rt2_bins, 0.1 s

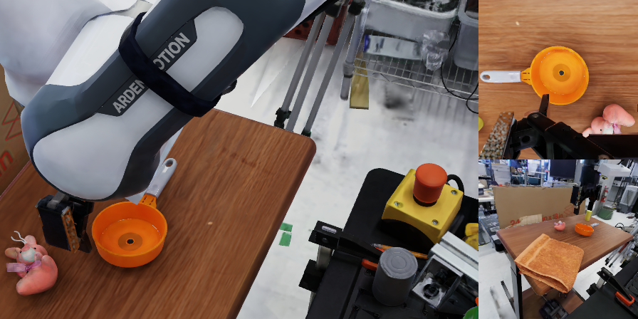R 563 35 110, 0 -7 -100, -8 100 -7, 88. Camera 222 406 755, 28 -59 -75, -90 -43 0

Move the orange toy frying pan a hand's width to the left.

0 128 128 128 128 128 128 0
